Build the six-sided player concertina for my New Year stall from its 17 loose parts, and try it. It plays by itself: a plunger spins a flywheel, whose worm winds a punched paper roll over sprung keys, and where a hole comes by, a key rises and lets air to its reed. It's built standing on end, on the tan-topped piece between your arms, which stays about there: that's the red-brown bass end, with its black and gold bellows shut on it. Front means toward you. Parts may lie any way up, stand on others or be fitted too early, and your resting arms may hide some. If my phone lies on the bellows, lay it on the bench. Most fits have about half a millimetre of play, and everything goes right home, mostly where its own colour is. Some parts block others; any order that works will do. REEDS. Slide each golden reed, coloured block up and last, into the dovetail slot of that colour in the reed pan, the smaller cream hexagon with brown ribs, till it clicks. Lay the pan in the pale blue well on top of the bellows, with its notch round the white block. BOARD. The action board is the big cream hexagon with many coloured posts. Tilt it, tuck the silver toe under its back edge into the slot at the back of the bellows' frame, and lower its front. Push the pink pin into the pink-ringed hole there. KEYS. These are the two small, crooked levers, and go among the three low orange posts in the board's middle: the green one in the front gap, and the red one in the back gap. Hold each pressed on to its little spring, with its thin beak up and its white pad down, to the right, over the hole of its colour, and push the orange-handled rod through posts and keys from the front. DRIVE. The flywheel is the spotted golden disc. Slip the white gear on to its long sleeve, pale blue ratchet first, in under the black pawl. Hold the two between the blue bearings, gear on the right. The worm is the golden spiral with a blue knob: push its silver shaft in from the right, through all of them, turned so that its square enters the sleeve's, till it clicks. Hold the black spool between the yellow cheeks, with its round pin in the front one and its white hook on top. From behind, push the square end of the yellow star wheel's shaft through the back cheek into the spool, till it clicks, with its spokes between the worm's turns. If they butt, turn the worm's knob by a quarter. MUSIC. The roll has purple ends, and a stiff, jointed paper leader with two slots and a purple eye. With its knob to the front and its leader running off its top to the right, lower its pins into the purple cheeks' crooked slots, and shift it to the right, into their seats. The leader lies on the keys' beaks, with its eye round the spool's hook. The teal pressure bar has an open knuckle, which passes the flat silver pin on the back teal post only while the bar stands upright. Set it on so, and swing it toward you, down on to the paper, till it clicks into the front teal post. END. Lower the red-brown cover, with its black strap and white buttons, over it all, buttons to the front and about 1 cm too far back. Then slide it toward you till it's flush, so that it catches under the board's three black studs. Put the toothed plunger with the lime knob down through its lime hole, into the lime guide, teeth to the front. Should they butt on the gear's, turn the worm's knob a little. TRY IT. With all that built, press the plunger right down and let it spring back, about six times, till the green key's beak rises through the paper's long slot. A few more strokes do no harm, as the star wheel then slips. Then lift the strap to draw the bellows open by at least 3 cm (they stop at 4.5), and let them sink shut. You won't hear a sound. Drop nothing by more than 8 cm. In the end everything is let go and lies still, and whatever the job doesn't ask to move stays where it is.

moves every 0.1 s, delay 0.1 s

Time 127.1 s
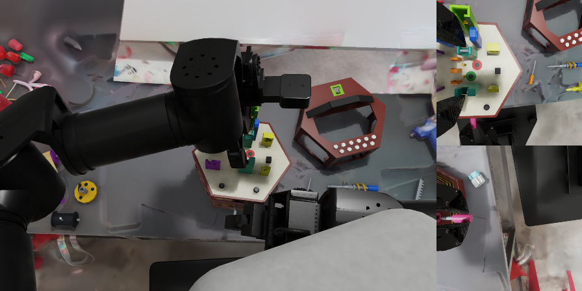C572 R508701273465593507407464510013e616626259 L514682308521596480487483402073e438613277

L499506501
L499506501
L498505501
L498505501
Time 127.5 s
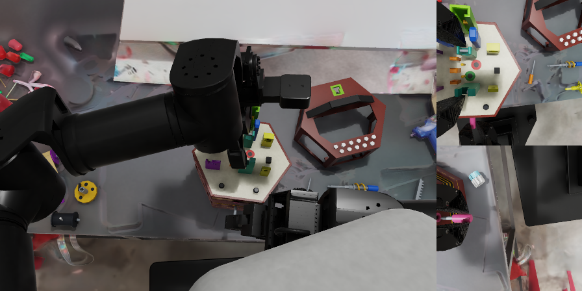C572 R508701273465593507407464510013e616626259 L515682308521596480486483402074e438613277

L499505501
L499505501
L498505501
L498505501
L498505501
L498505501
L499505502
L499505502
L498505502
L499500502
L499495501
L499496501
L500497501
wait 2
